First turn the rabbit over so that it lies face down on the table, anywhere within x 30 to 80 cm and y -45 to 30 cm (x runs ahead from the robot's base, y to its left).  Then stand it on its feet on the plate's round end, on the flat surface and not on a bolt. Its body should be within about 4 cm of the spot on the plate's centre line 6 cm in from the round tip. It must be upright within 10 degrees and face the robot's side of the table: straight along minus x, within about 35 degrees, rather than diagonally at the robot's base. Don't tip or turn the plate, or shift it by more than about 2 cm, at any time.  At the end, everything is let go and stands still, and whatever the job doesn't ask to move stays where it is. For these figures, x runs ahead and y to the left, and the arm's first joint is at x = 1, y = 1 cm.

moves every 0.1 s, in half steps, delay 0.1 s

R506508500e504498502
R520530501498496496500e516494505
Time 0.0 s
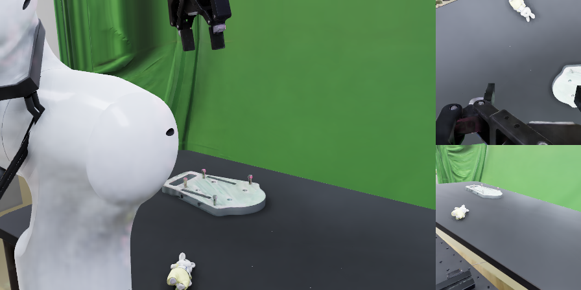C518 R494522444515599496444512582088e440450336

R540566501495492490500e535488509
R556608500491484485500e555482516
R560650498489476483500e572480527
R548684495487468481500e583478540
R525710490485458483500e586480552
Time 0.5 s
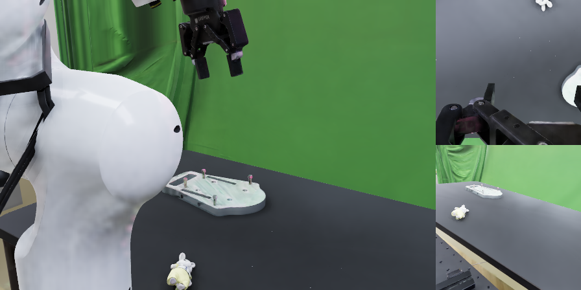C518 R502537445524597493438520575088e447448339

R493726480485446485500e585484564
R459730465483438491500e576490573
R426722447484434499500e566494575
R402704427484434507500e552500576
R391678414487438513500e539504571
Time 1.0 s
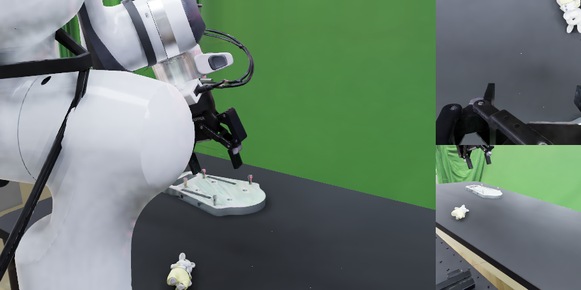C518 R499579440533594494417533544088e461446351

R393644408487446517500e527506562
R407608413489458517500e518506549
R435568437493472513500e510504531
R465532464498484506500e505502514
R487510485500494502500
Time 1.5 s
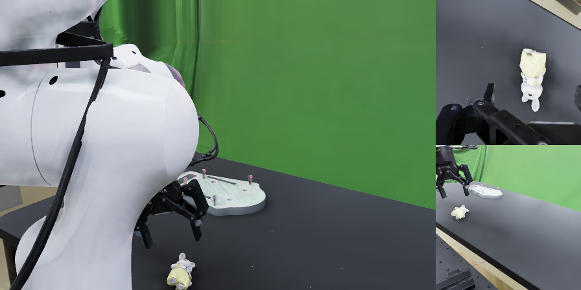C518 R481604425526596495405526514088e466446363

R496500494
hold
hold
hold
hold
hold
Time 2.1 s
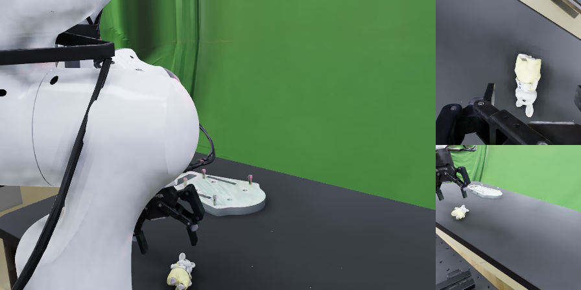C518 R480605424526597496404526512088e466447364

hold
hold
R502496500
R502496500
hold
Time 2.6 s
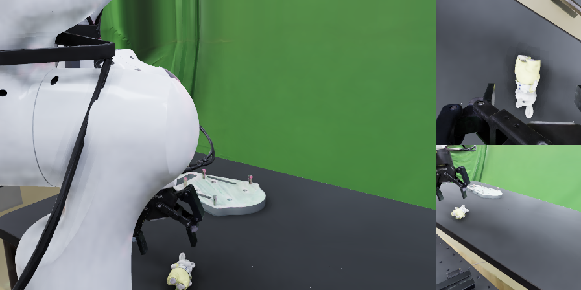C518 R480605424526597496404526512088e466446364

hold
hold
hold
hold
hold
R508522495500500500474
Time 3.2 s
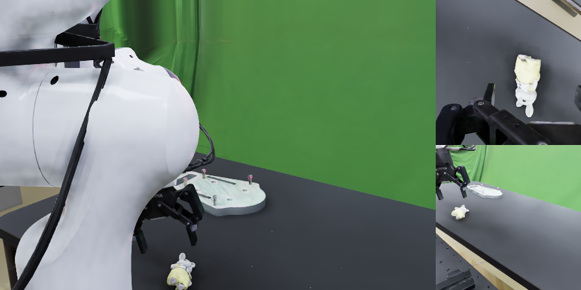C518 R480604424526597496404526513088e466446363

R511540491500498500474
R513554487500500502477
R513560487498502502487
R511556491
R510548501496502502495
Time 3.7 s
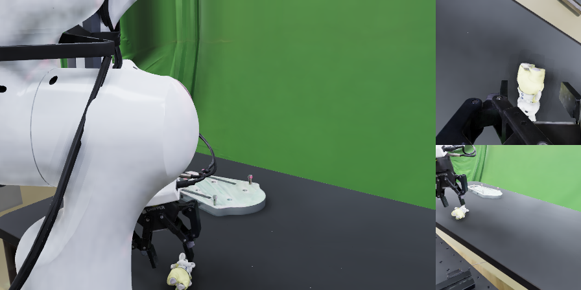C518 R481609421527596498404527512061e467447368

R509542507496502502495
R509538509
R511536509
R511536509
R511536507
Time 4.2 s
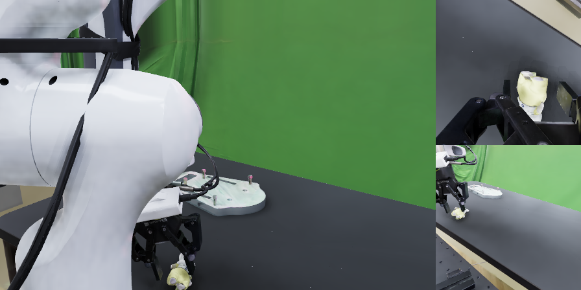C518 R482614420527596498404527512056e469450376

R509532507
R507526508
R505520508
R503516508
R502514506
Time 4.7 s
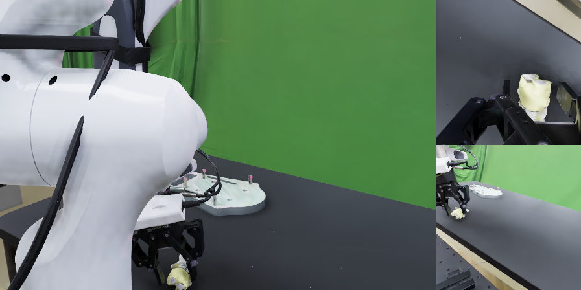C518 R483616421527596497404527512056e470451381

R502514506
R502512504
R502510502
R500506502
hold
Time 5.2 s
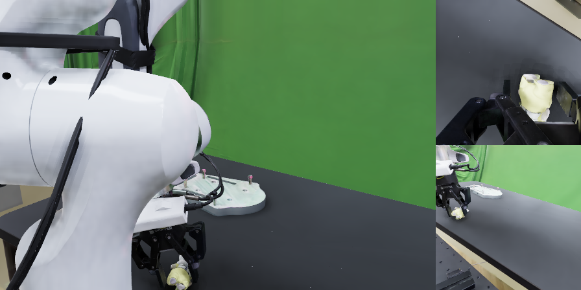C518 R484618421526597496404526512056e470452383

hold
R496498500
R498496500
hold
hold
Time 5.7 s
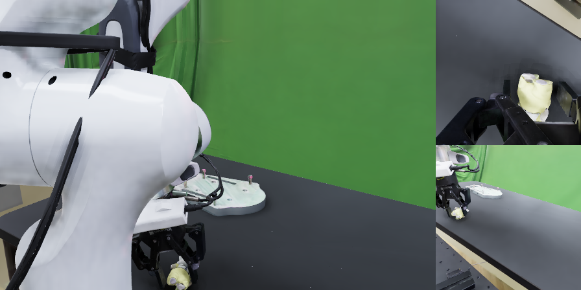C518 R483619421526597496404526512056e471453384

hold
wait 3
R500496498500500500460
R500496498500500500460
R500498498500500500460
R500498498500500500460
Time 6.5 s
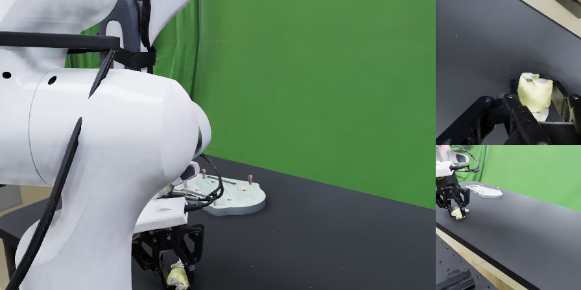C518 R483618422526597497404526512039e471453384

R500498496500500500464
R500500496500500500465
R500500496500500500465
hold
hold
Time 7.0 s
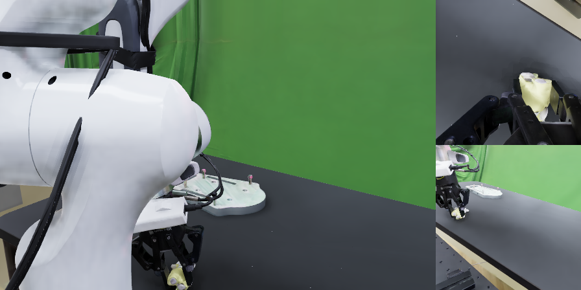C518 R483618421526597496404526512036e471453383

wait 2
R502486502498498502490
R502474502496494506490
R504454504493488513490
R504438504489482519490
R509442507486474525490
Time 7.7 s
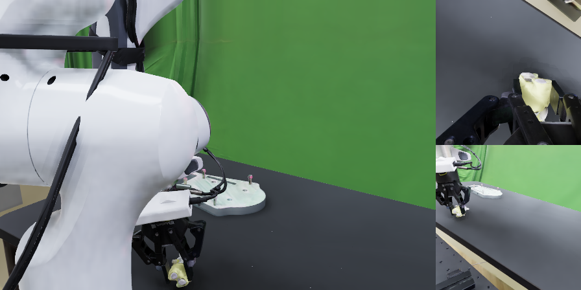C518 R484615422522597495403522509036e470451379

R513450509482468529490
R515460513481462536490
R515470517477460540490
R516474525475458544490
R515478535475456544490
